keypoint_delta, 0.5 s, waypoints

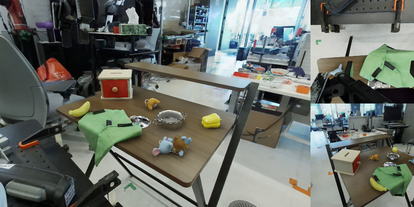R -188 46 435, 4 98 -21, -72 17 67, 89. Camera 325, 1 40 92, 100 -3 0

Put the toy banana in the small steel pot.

R445636655512521569473489517
